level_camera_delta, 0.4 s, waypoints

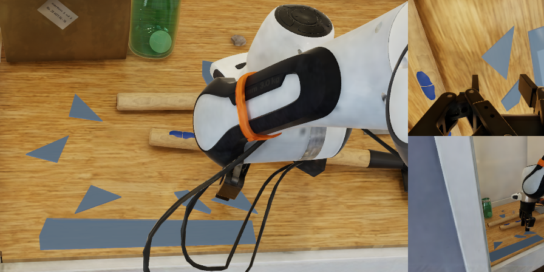R 151 828 604, -9 100 4, -23 2 -97, 52. Camera 870, 11 77 63, 99 -14 0

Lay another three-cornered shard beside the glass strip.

R328497532498439497507
